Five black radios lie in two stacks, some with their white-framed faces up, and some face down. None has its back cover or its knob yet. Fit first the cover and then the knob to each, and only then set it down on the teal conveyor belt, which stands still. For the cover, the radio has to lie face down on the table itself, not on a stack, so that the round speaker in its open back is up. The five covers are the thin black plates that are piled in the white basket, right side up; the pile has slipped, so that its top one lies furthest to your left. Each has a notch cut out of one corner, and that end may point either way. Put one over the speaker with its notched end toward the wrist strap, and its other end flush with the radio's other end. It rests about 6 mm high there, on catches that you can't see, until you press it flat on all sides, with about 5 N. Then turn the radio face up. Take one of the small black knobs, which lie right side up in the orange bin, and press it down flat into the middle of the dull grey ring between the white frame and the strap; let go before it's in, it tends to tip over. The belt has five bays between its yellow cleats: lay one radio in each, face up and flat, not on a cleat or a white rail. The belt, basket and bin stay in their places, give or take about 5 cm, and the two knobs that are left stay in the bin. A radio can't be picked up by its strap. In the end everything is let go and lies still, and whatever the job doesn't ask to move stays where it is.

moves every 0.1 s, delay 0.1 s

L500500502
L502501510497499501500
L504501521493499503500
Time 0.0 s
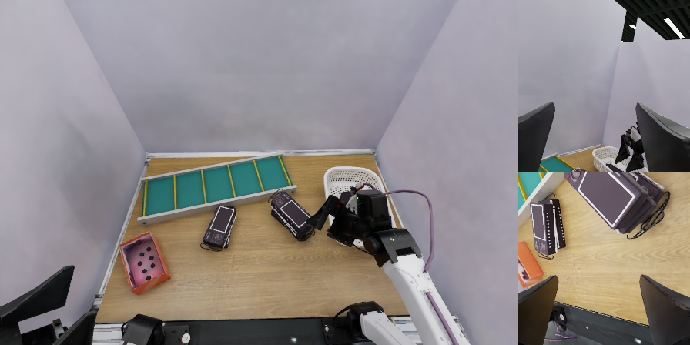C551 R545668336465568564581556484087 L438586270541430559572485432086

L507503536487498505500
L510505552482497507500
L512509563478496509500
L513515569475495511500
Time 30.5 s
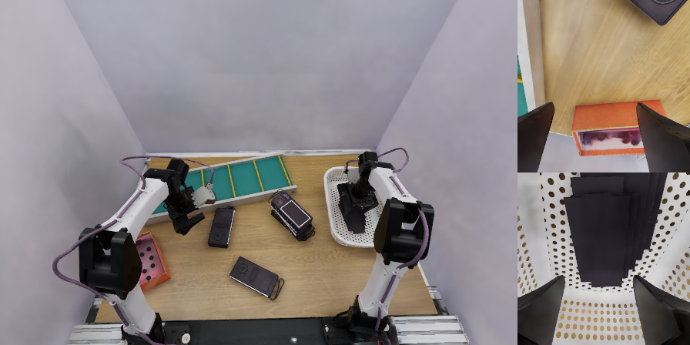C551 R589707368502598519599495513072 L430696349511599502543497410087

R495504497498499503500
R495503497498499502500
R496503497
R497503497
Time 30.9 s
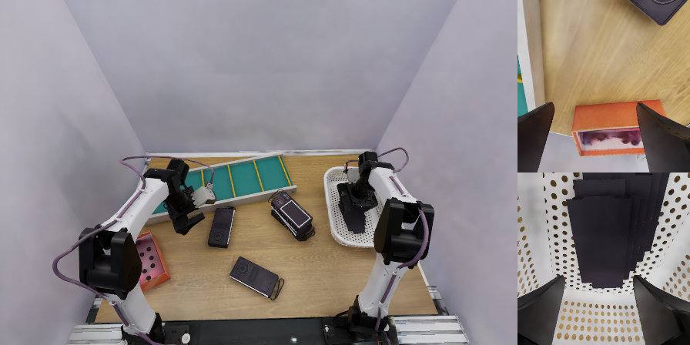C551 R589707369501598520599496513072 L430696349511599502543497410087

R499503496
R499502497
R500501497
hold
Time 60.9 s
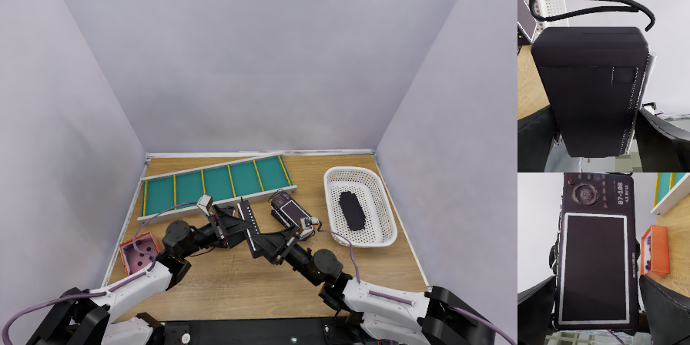C551 R498659323427492568504599515086 L495662327590498543504401488076

R502501501497501504500
R502502501497501503500
R502502501497501503500
R502502501497501503500
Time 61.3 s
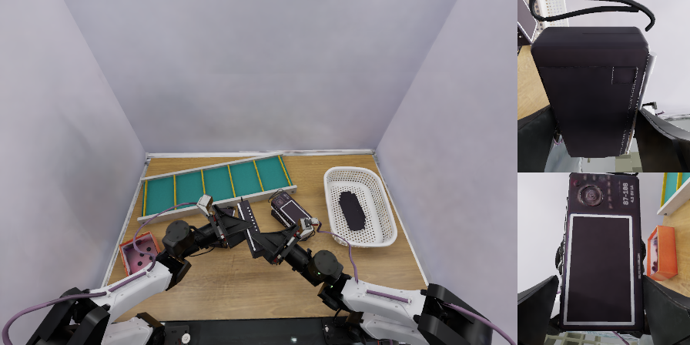C551 R499659323428490568501599515086 L495662327590498543504401488076

R501502501498501502500
R500502500
R500502500
R500503500
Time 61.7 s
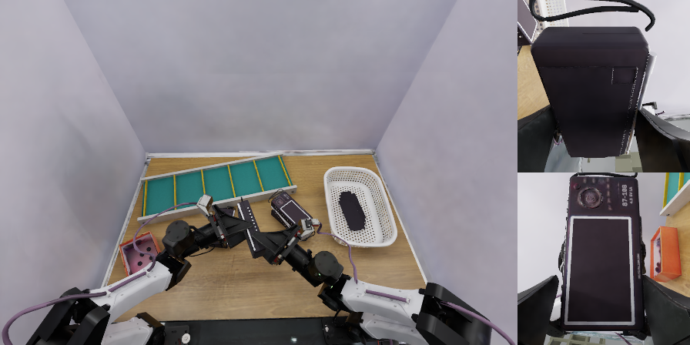C551 R499659323429490569498599513086 L495662327590498543504401488076

R500503500
R499503500
R499503500
R499503500
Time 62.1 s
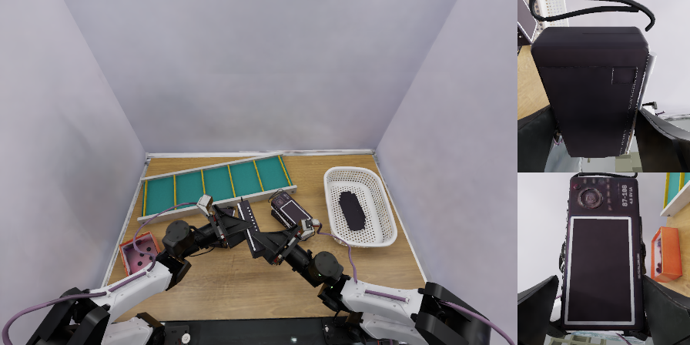C551 R499659324429489570498599513086 L495662327590498543504401488076

R500503500
R500503500
R499502500499499499475
R500502500499499499475
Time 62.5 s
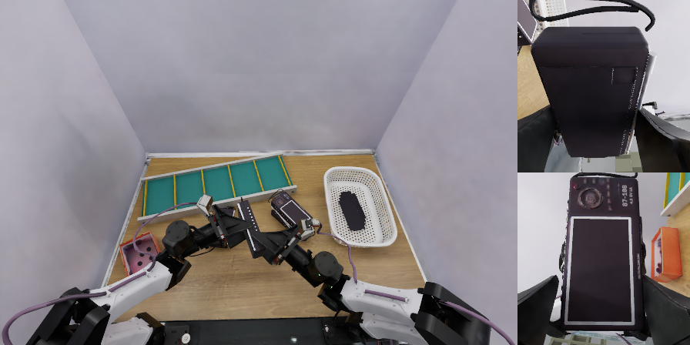C551 R499659324429490570498599513083 L495662327590498543503401488076

R500500500500499500481
R500499500500500500485
R499499499500499500485
R499499499500499500485
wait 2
R499499498 L500500500500500501514
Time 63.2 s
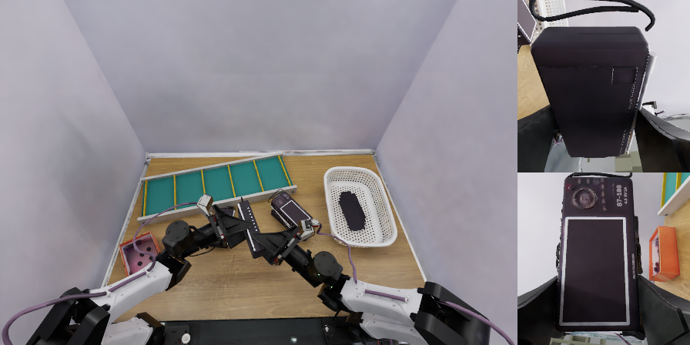C551 R499660324429491570499599512076 L495662327590498543503401487076

R499499498 L500500500500500501511
L500500500500500501510
R500494499
R501493499
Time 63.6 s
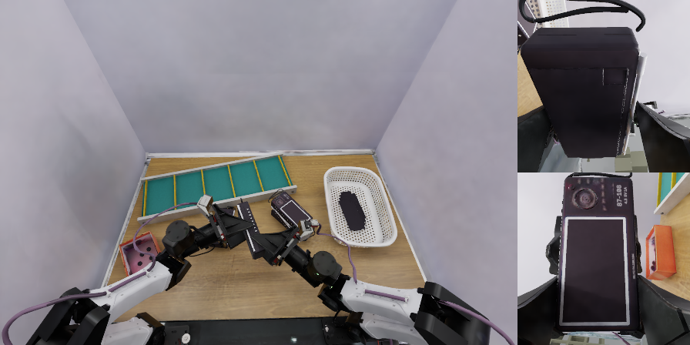C551 R499661324429493570500599511076 L495662327590498543504401488086

R500493499
R500493499
R500494499 L484499495
R501494500 L467498489
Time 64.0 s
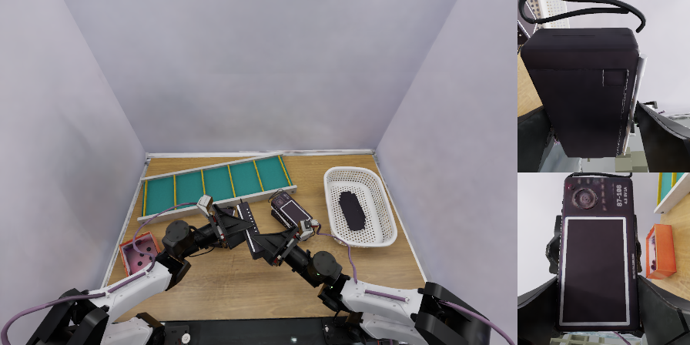C551 R499661323428493569500599511076 L495662327590498543504401488086

R501494501 L442502485502498507500
R502497503 L426509482504496514500
R501504502506499492490 L427523490505493530500
R501506501512495484490 L435548497501491544500
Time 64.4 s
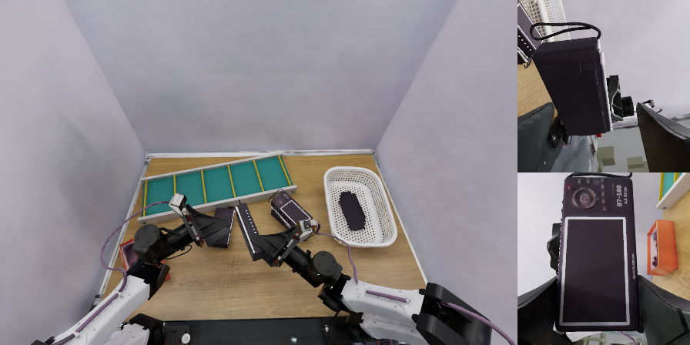C551 R498661322426493567500599511076 L475654326585495552510404475087

R500512498521489472490 L441565504495492554500
R498514494528484463490 L438569506494493559500
R495514490533477459490 L429572500492498563460
R494517487535473456490 L424571495490503565460
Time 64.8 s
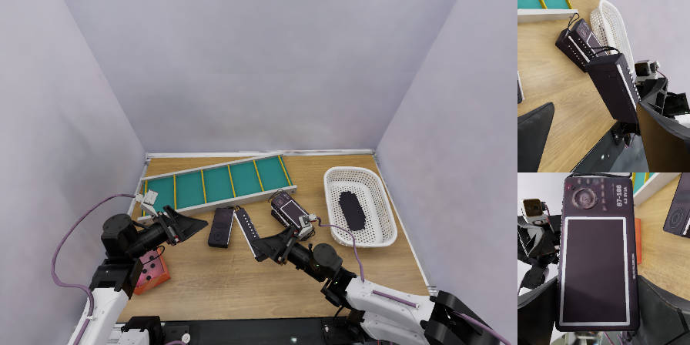C551 R499667323421505561525594524076 L456660330571525566556423470081

R496525486536469457490 L423568488486511564460
R499531485537466457490 L423565481482518562480
R502535484537461462490 L423562474478527558485
R504538485537457465490 L423554470476534554495
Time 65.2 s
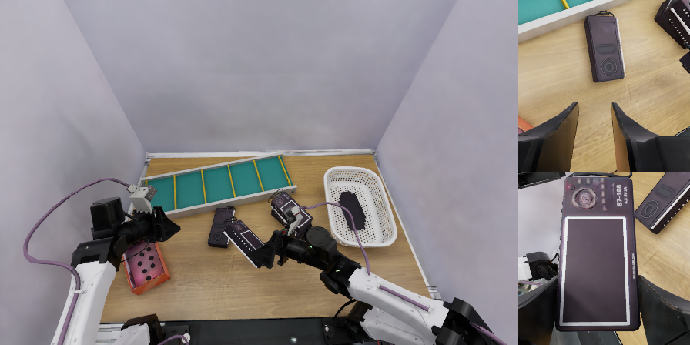C551 R496672318412522542546566560076 L431674334544565562590467471031

R506540484537453472490 L425550466472541547500
R507539483538449477490 L429546463469546541500
R507537481537446487490 L438540462468546532500
R506535480535444494490 L447534463468544526500
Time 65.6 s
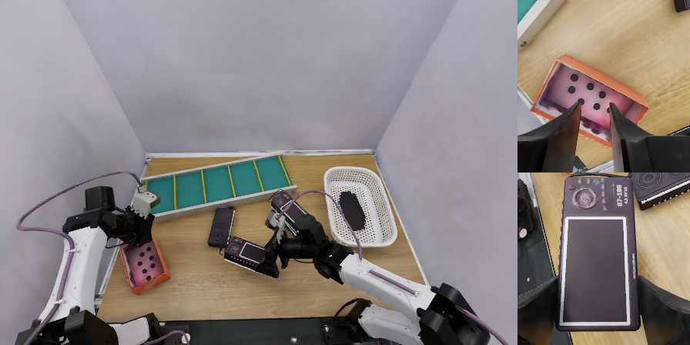C551 R497686314410541516529530591076 L406686330521591536583502445029

R505539481529450500490 L461525466472536518500
R503543482523456503490 L473519470476528513500
R500538485515469505490 L486513474482518506500
R499532487508479506490 L495509477485510502500
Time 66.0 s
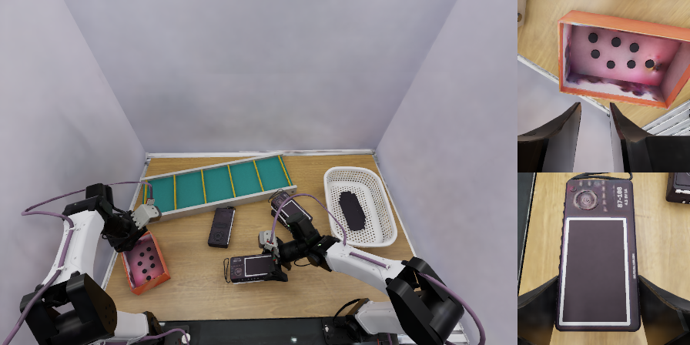C551 R499700309412547489490504599076 L392691326507599514560507420029

R499523489503487507490 L500520480488505498500
R498519489501491507490 L503532481488502497500
R498512490499493506490 L505546482489500496500
R498505489497494505490 L506557481489499496500
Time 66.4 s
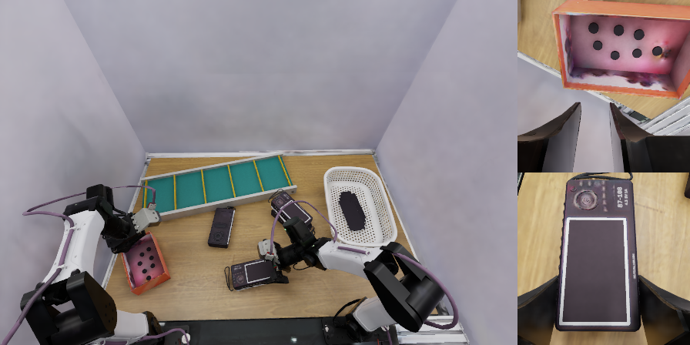C551 R500709308413547484481497598076 L390693326504599511553507416029

R499500489497494505490 L505559484490499496500
R499500488496494505490 L504557487492499496500
R500501487495494504490 L504549489493499497500
R500501486495494504490 L505542488493499497500
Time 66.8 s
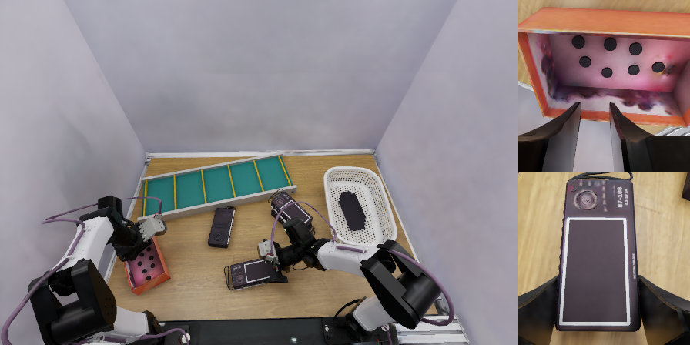C551 R499710309413546485480494598076 L390707324505600507553504415029

R501501486494495503490 L505529487493499497500
R501501489495496502490 L506521486493499496500
R501499492496497502490 L507517483491499496500
R501500495498498501490 L508516480490499495500
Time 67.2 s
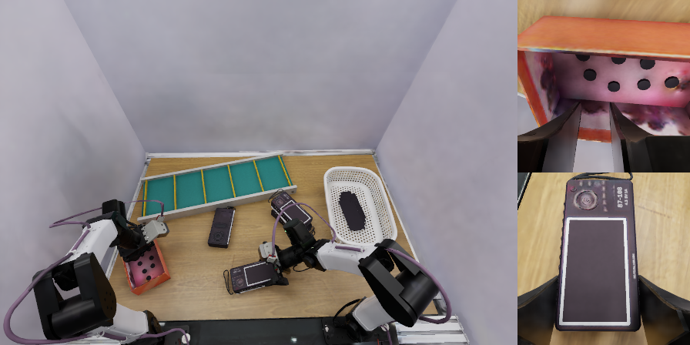C551 R500710307412544480477497597076 L389712326504599510553507416029

R501500497 L509516478489499495500
R501501498 L509516478489499495500
R501502498 L509514479490499495500
R501502499 L507509483492499496500
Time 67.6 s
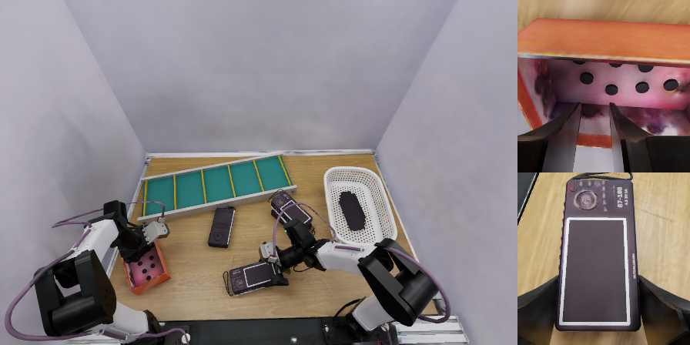C551 R500709306412542479475497597076 L390715325505600507553504415029

L505503489495499497500
L503500494498499498500
L502500497
hold
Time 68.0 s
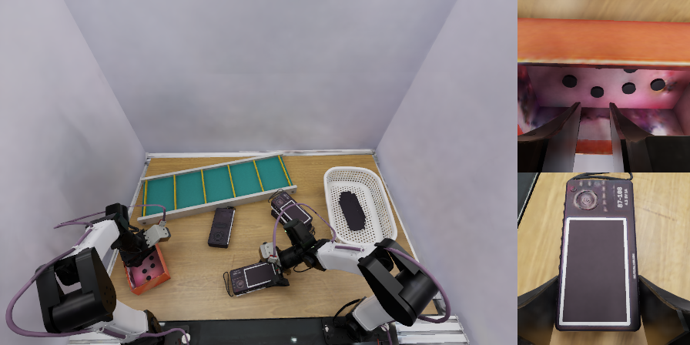C551 R500710306412542478475498597076 L391716321507600502554498416029

hold
hold
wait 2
R500505500500500501490 L501501501
R500511500499500503490 L500502502
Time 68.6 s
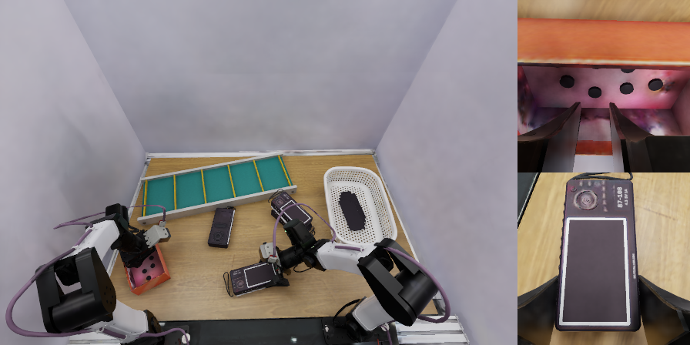C551 R500710305412543478475498597076 L391716321508600502554497416029

R499510500499500503490 L500503502
R499504501500500504490 L499503503
R499501502501501502514 L499504503
R500501501500501501511 L499505503
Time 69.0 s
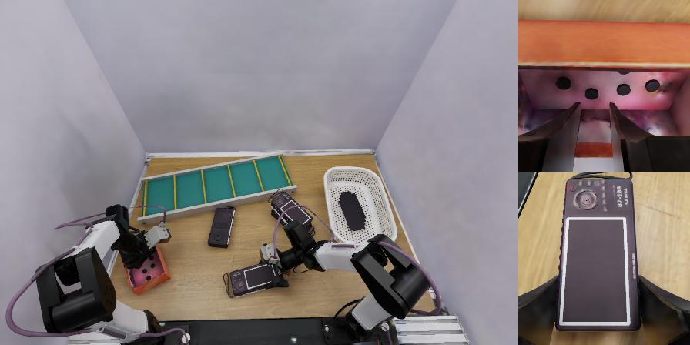C551 R500712305411540477474498597076 L392717320508600501554496416029

R501488501500501500510 L499506504
R502477501 L498506505
R503462501499502498500 L498505505
R501448503 L498504505
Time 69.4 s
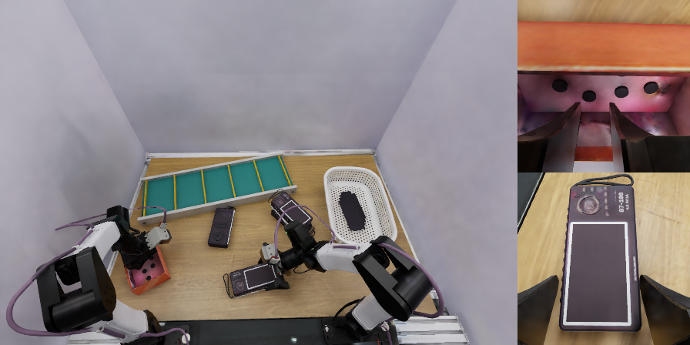C551 R500709305411539476473498596086 L392718320509600500554496416029

R502431504499503497500 L498502505
R506423502496504495500 L498502505
R519433521490514486500 L498507505
R532450539484525477500 L498511505
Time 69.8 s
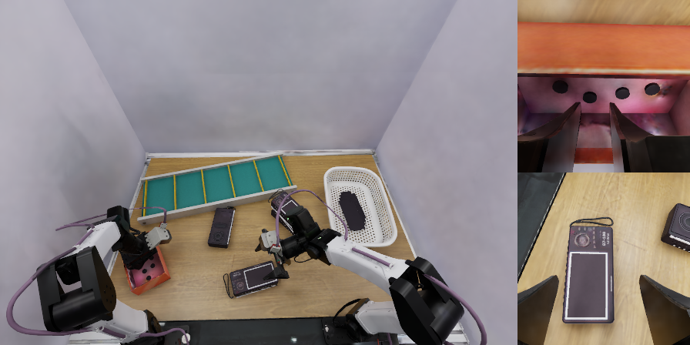C551 R497686308409536479474491596086 L392718320508600501554496416029

R547482559477537468500 L499510503
R556507567473544462500 L499506503
R564523568470547459500 L499502504
R568524568471549458500 L499501504
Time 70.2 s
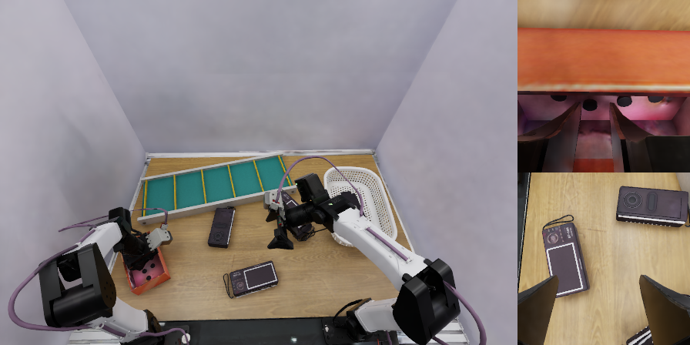C551 R504673330414551500504506600086 L392721320509600500554496416029

R573518567474549458500 L499501504
R576513565476550459500 L499501504
R571520551479546462500 L499501504
R565527538480542464500 L499501504
